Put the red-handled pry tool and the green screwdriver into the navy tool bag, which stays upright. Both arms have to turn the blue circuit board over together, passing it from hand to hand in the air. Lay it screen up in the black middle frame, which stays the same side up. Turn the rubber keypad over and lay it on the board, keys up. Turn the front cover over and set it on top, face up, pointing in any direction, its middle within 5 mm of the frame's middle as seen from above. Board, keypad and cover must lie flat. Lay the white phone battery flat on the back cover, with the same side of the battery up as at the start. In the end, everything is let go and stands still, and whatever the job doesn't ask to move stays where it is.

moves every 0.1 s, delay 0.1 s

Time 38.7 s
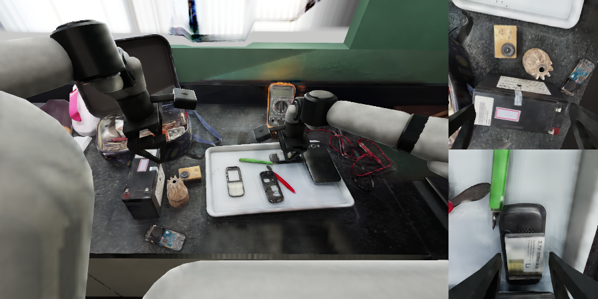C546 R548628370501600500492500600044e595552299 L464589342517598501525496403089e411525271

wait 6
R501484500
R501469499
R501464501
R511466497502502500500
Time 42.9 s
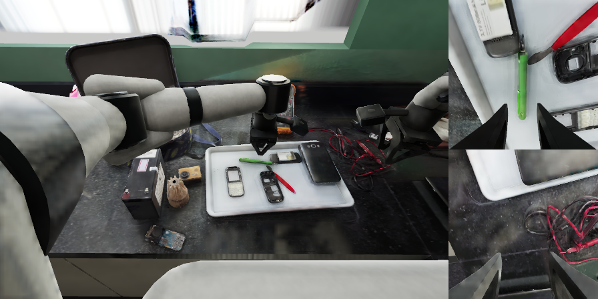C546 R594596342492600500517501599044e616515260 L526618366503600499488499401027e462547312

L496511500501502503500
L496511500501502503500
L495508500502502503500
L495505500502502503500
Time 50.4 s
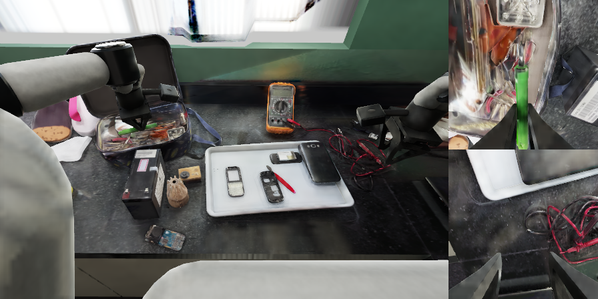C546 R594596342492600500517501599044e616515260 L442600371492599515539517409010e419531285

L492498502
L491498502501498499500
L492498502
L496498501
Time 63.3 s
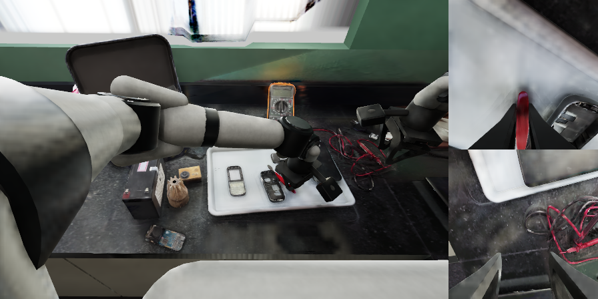C546 R594596342492600500517501599045e616515260 L546630343500600501420501441011e466546312

L500485500
L500471500
L491462504501498500500
L485459511502496500500
L471464514501495501500
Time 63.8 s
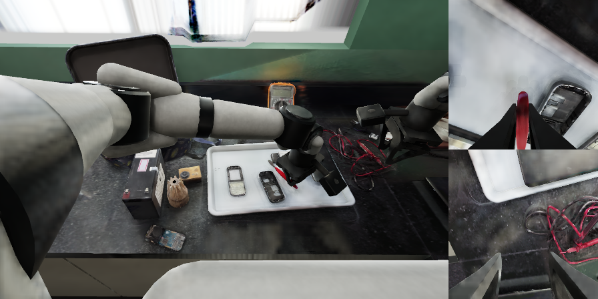C546 R594596342492600500517501599045e616515260 L543620343500600501420501440011e462541312

L465466517501494500500
L463467518502493500500
L463468517502494500500
L465472514501493500500
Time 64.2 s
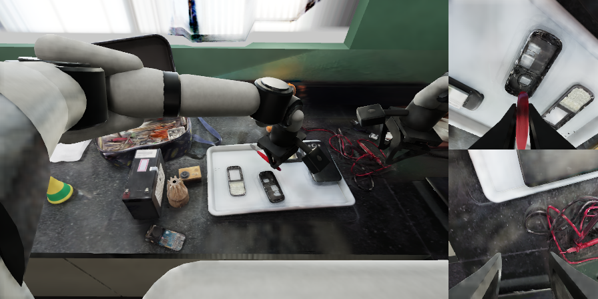C546 R594596342492600500517501599045e616515260 L529609348500600502426501433011e452533309

L466476514501492500500
L475483510501494500500
L475485510502492500500
L471485512502489499500
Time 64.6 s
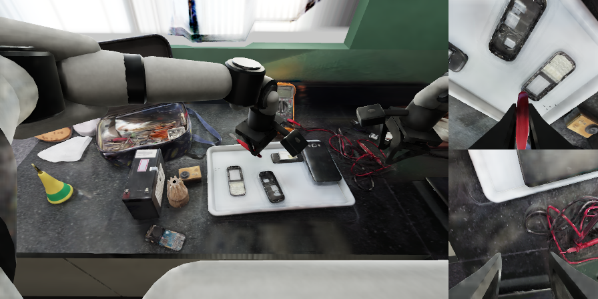C546 R594596342492600500517501599045e616515260 L518604352499600502432501426011e444528305

L475486513502490499500
L473489514503489499500
L472492513503487499500
L475492512503489499500
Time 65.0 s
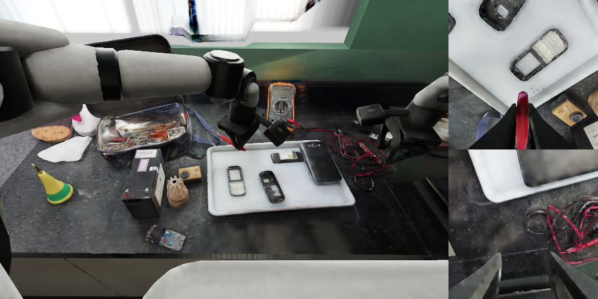C546 R594596342492600500517501599045e616515260 L506602356499600504445503417011e438526301

L473493514503487499500
L471494514503485499500
L473494513503487499500
L472496512503488499500
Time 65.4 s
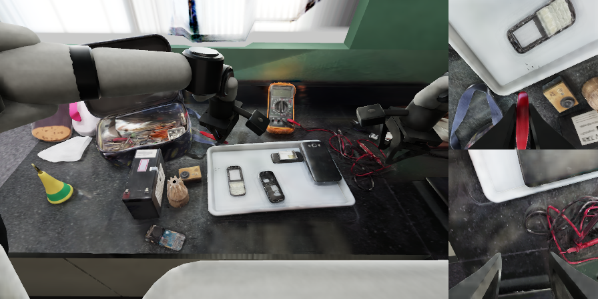C546 R594596342492600500517501599045e616515260 L495601360498600507460506408011e434525298

L470495514503486498500
L473495513502487499500
L472495513502487499500
L469496515503485499500
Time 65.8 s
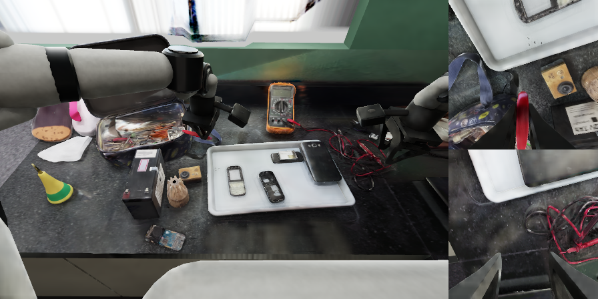C546 R594596342492600500517501599045e616515260 L485601364499600509475508403011e430525295

L470496514503486499500
L469496513503486500500
L468496514503485499500
L471495514503487499500
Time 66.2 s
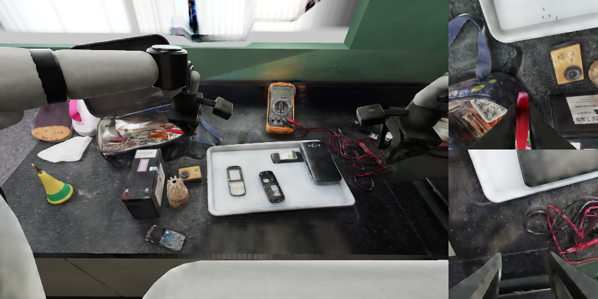C546 R594596342492600500517501599045e616515260 L473601368497599511495511401011e428526293

L469496513503486499500
L469496513503485499500
L471496513502487500500
L470496513502487500500
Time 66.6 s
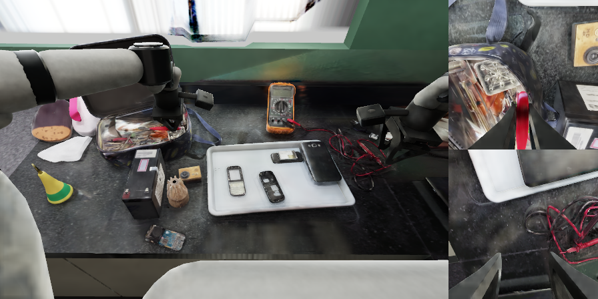C546 R594596342492600500517501599045e616515260 L461601373495599513513514402011e426527292

L472496512503486499500
L473495512503487499500
L483496507502492500500
L487496507502494500500
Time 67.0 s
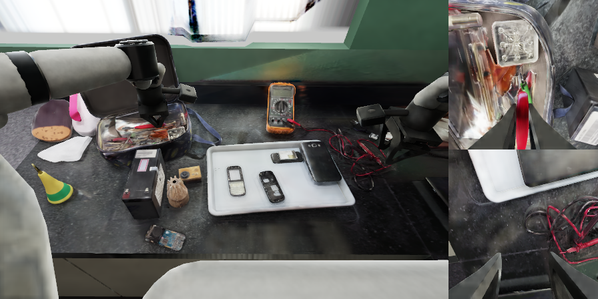C546 R594596342492600500517501599045e616515260 L452602376493599514527516405011e426528292

L487495508502494499500
L485495508502493499500
L489495506501494499500
L491495505501495500500
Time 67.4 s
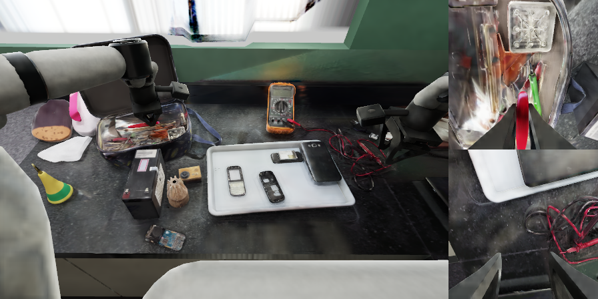C546 R594596342492600500517501599045e616515260 L447602378493599515534516407011e425529292

L492495506501496500500
L493494506502496499500
L494494506502496499500
L493495505502496499500
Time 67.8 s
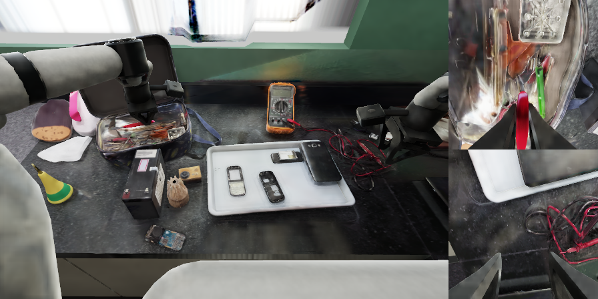C546 R594596342492600500517501599045e616515260 L444602379492599515538517409011e425529292

L494495504501497500500
L498495503
L499495503
L501495503
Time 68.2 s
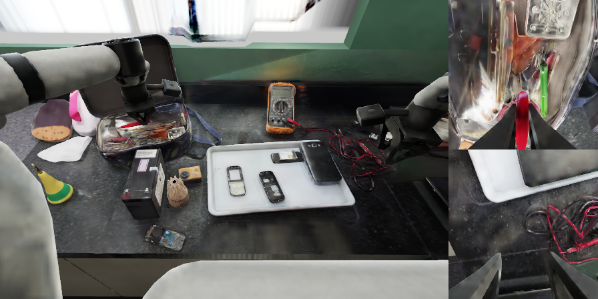C546 R594596342492600500517501599045e616515260 L443602379492598515541517410011e425529292

L500494503
L500494503
L500496502
L501496502
L500496502
L501497501
hold
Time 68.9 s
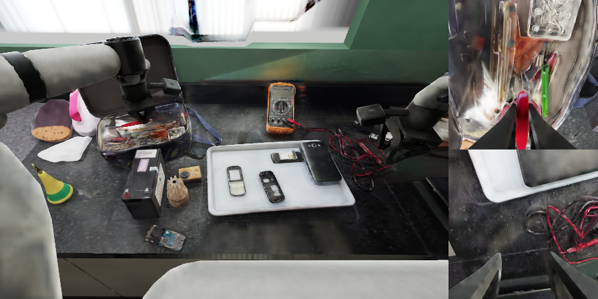C546 R594596342492600500517501599045e616515260 L443601380492598516541518411011e425529292

hold
hold
L499511502
L498523503
L498529503
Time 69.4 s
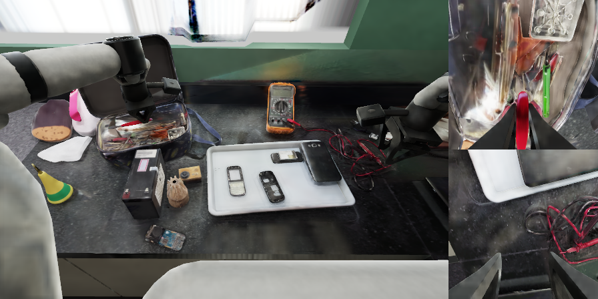C546 R594596342492600500517501599045e616515260 L442603381492598516542518411011e426531293

L500527502
L500519503
L501510503
L500508503
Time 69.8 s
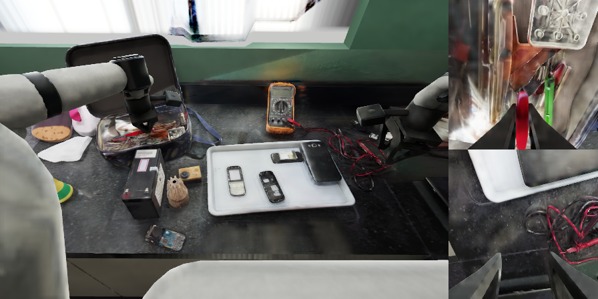C546 R594596342492600500517501599045e616515260 L442612381492599515542517411011e427536295

L500509503
L500510502
L500509502
L500508503
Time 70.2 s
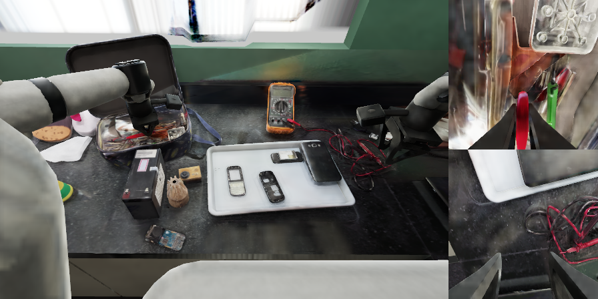C546 R594596342492600500517501599045e616515260 L442615382492599515542517411011e427537295

L500508503
L500509502
L500505501501501499514
L501502501501501500511
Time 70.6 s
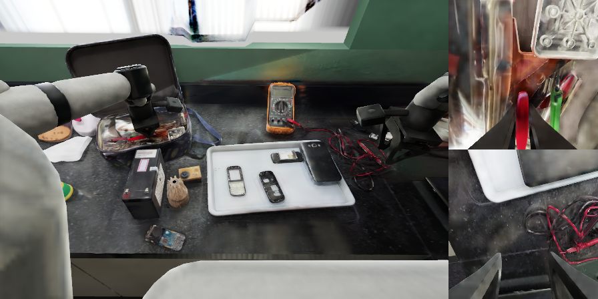C546 R594596342492600500517501599045e616515260 L442618383492598516542517411015e428539296

L501500501500501500506
hold
hold
hold
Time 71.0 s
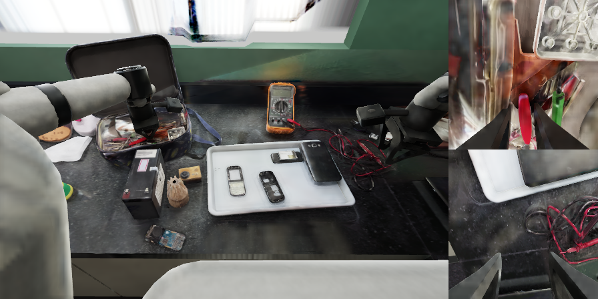C546 R594596342492600500517501599045e616515260 L442618383492598516542518411022e428539296

hold
hold
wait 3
L502480497
L503460493
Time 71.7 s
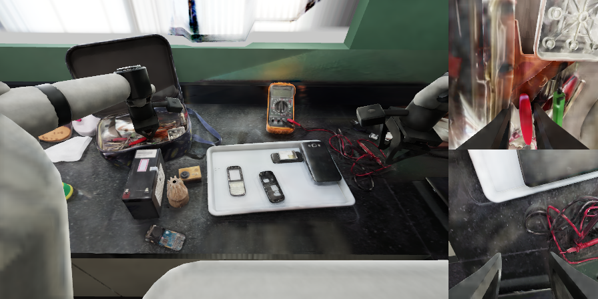C546 R594596342492600500517501599045e616515260 L442617383492598516541518410022e427537295

L503450490501500500532
L502452487501501500532
L505473474498505500520
L509490465496508500500
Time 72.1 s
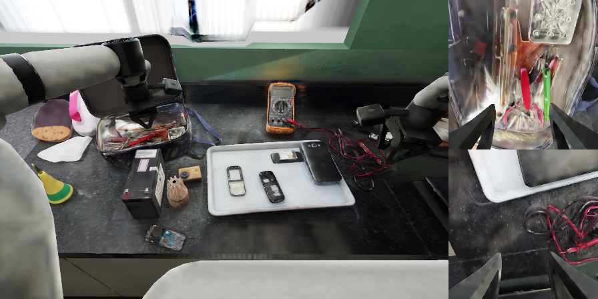C546 R594596342492600500517501599045e616515260 L445599378493598518537520409053e424528290

L507499468496507500500
L507498470497508500500
L509496468498509500500
L510498468498509499500
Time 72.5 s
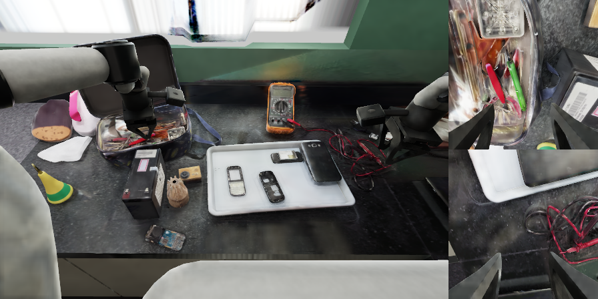C546 R594596342492600500517501599045e616515260 L449600365495599513525514404053e420523283

L509498468497508499500
L509497466497509500500
L510497469498509500500
L509498469498509500500
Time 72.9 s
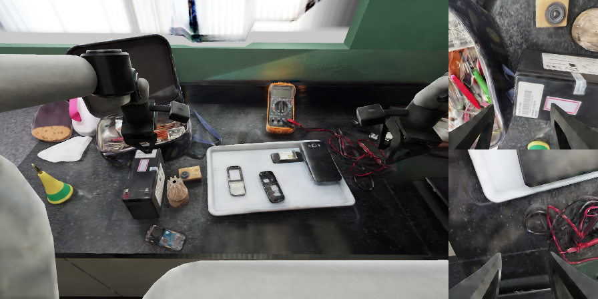C546 R594596342492600500517501599045e616515260 L453600352497599510512510401053e417519275

L509498467498509500500
L509497470498509500500
L509497471499509500500
L509497467498509500500
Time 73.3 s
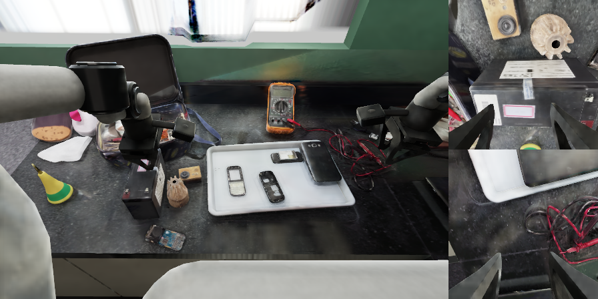C546 R594596342492600500517501599045e616515260 L457600340498600507499507400053e416515268

L510498468497509500500
L509496470498509500500
L510497467498510500500
L509498467497508500500
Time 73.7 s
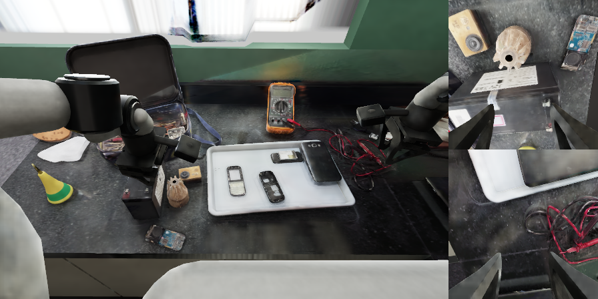C546 R594596342492600500517501599045e616515260 L462600327499600504485504401053e415512261

L509500469498508500500
L510503468498509500500
L510504472498507499500e505489486
L507512480499504500500e506493497
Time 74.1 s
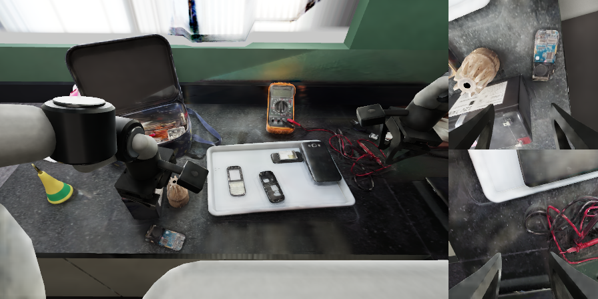C546 R594596342492600500517501599045e616515260 L466602313500600499473500404053e415510255

L506519487
L505517490501502500500
L504521488
L503521493
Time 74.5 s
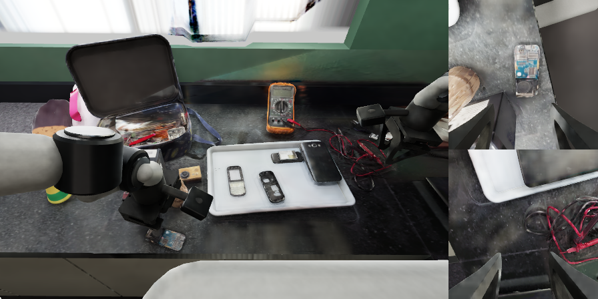C546 R594596342492600500517501599045e616515260 L468609309500600501470501404053e416510257

L503522492e504503517
L500518493e505500515
L501511500
L500508503
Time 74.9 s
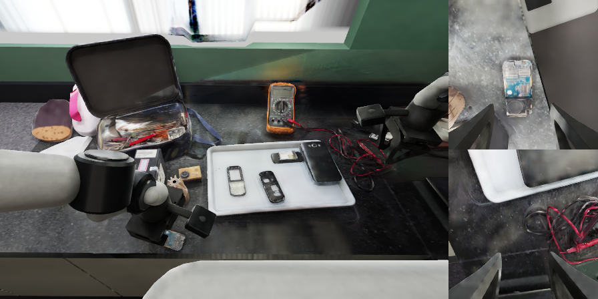C546 R594596342492600500517501599045e616515260 L469617307500600501470501405053e417512261

L499508500
L499508499
L499507500
L499507500e504498510
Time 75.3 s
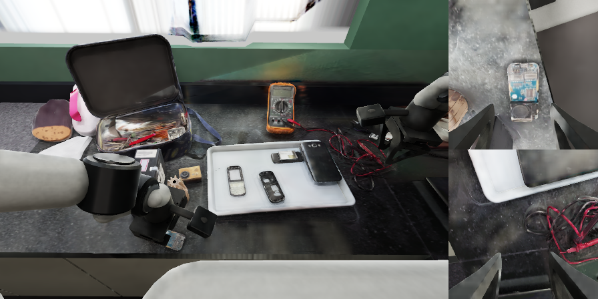C546 R594596342492600500517501599045e616515260 L469620307501600501470501405053e418513264

L499507500e505498510
L500503500
hold
hold
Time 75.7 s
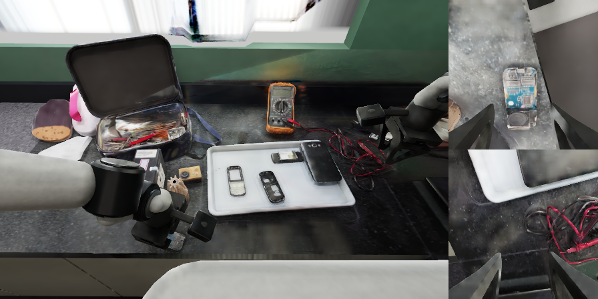C546 R594596342492600500517501599045e616515260 L469623306500600500470500405053e418513267

hold
hold
L499506501
L498512501
L498514499
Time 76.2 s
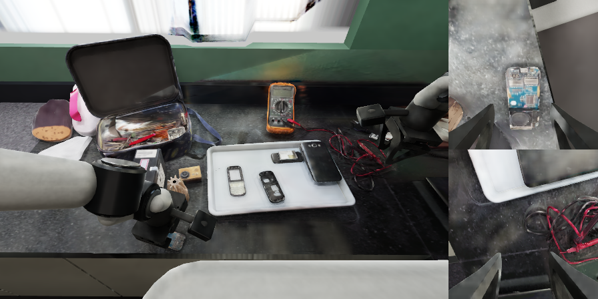C546 R594596342492600500517501599045e616515260 L469625307500600501470501404053e419514268

L499508499
L500506500
L499506501
L499508501
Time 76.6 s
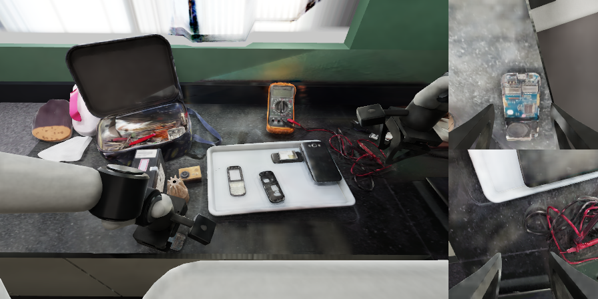C546 R594596342492600500517501599045e616515260 L469628307500600500471500404053e419516270

L499507502
L500507501
L500506501e503501508
L500504500e503500506
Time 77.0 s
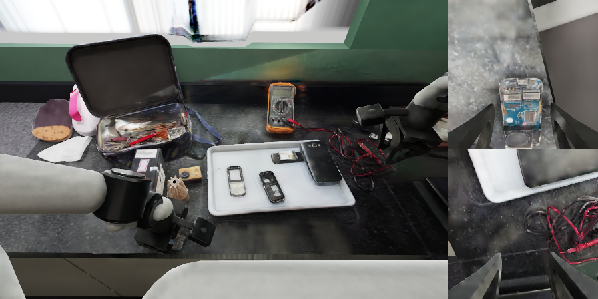C546 R594596342492600500517501599045e616515260 L468631308501600501471501404053e419518272

hold
L500500499500499500495
L500500499500499500495
L500500500500500500492
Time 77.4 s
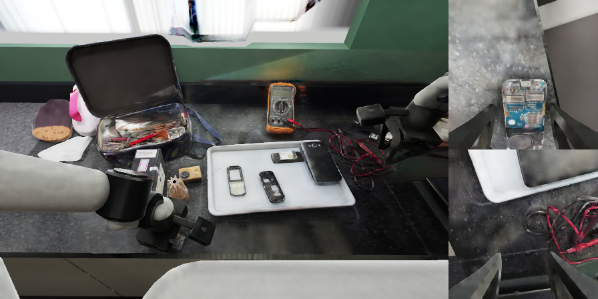C546 R594596342492600500517501599045e616515260 L468631307500600500472500404049e419518273

L501500500500500500492
L501499500500500500492
L501500501500501500492
L501500500500501500492
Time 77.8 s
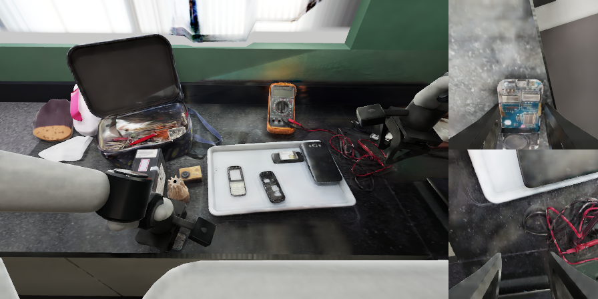C546 R594596342492600500517501599045e616515260 L468631307500600500472500404039e419518273

L500499500500500500492
L500499501501500500492
L500499500500500500495
L500499500500500500495
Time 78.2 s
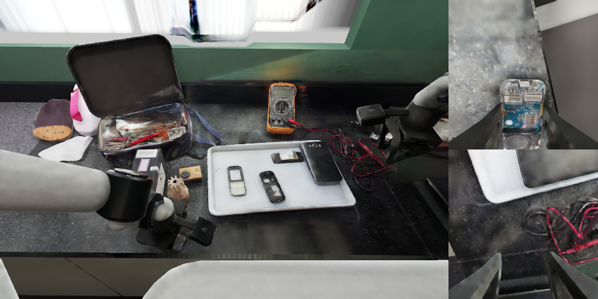C546 R594596342492600500517501599045e616515260 L468631307500600500472500404037e419518273

L500499499500500500506
hold
hold
hold
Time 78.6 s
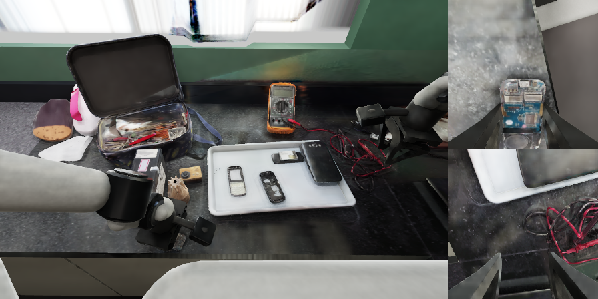C546 R594596342492600500517501599045e616515260 L468631307500600500472500404038e419517272

L500488500
L501476501500500498500
L504470503499499491500
L506471504498498485500
R487499500501500508514 L505472506497496483500
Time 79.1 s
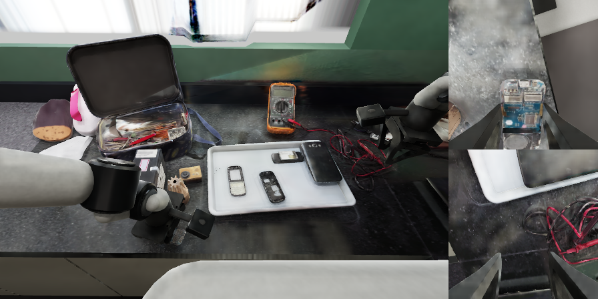C546 R594596342492600500517501599045e616515260 L470622308511599499472502404038e418513264

R475498500502499516514 L506472507497496481500
R470498501502498519508 L507474508497496481500
R474498501502499518500 L506476509497495481500
R473499501502500519500 L511478510496496480500
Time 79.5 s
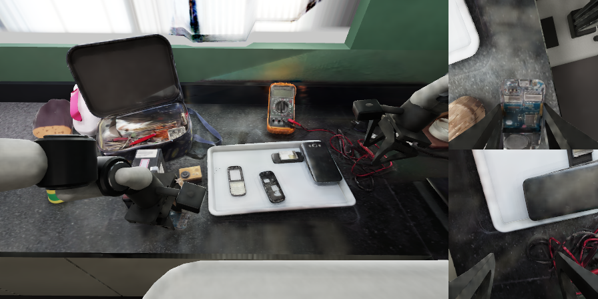C546 R581595342468595502513503599057e616515259 L475610312538592497477506403038e416510256

R472498501502500519500 L514481510496496480500
R473499500501499519500 L518483514496496481500
R472500499501499519500 L520484515496497480500
R471501500501499519500 L522485517496497480500
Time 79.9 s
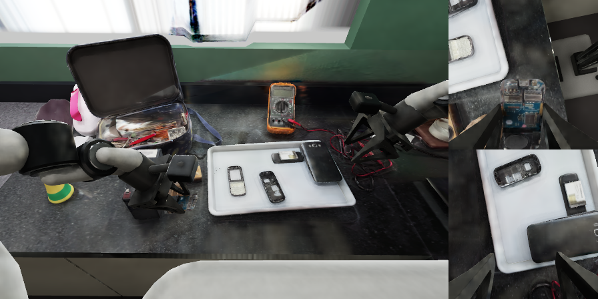C546 R569593342444582504510503599057e617517260 L481603318562578495484507402038e415512257

R470501500501499520500 L525486516496498480500
R468500500501499520500 L526486517496498480500
R469501499501499520500 L525486518496498480500
R468500500501498520500 L525486518496497480500
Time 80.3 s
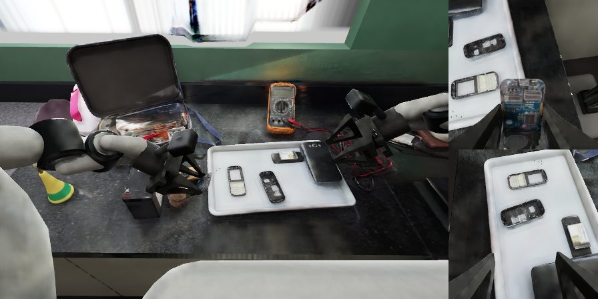C546 R557592342423564504507503600057e617521262 L491597325582558495490506401038e415517264

R469500500501499520500 L525485518497497479500
R468500500501499520500 L525485517497498479500
R468500500501499520500 L525486518496498480500
R468500501501499520500 L525485518496498480500
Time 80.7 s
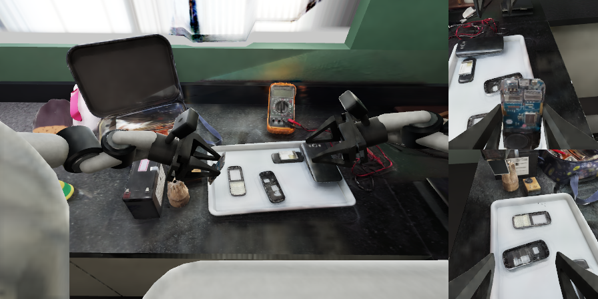C546 R545591342409541503504502600057e618530266 L500591333594533497496504400038e415526273

R468499500501498520500 L525484518497498479500
R468499500501498520500 L525485518497497479500
R469499500501499520500 L524486517496497480500
R480499501501500513500 L516491510498499487500
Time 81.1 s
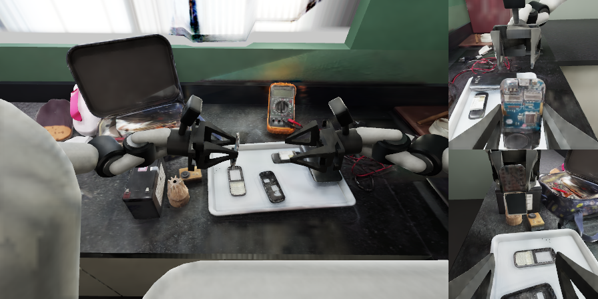C546 R532591342401515501501500600057e617541271 L510585341600505500500500400038e417535279

R483499501500500509500 L506496504499500495500
R483498502501500508500 L500498501
R481496503501500509500 L499497502
R488500501500500506500e497518502 L499498502
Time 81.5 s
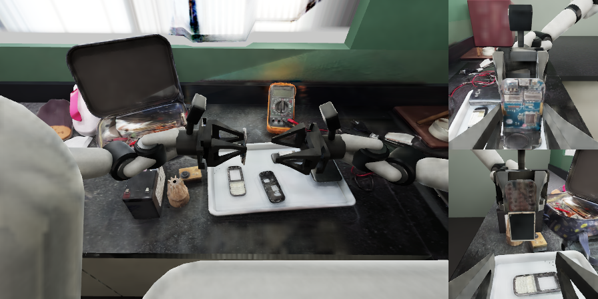C546 R525590341400503499499500600057e615549273 L512585341600501500500499400038e418539282

R492500502e498512500 L498498502
R491500500 L499498501
R487499498
R489500499
